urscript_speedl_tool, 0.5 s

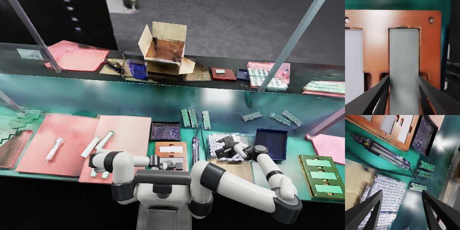R 294 954 426, -47 80 38, -33 -56 76, 61. L 29 1193 343, 43 90 -1, 1 -2 -100, 43. Camera 1235, 2 83 56, 100 -3 0

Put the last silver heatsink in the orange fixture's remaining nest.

speedl(in_tool([0.000, 0.000, 0.000, 0.00, 0.00, 0.00]), a=5) # right
rq_move(78) # right
speedl(in_tool([0.003, 0.000, -0.002, 0.00, 0.01, 0.01]), a=5) # left
rq_move(159) # left
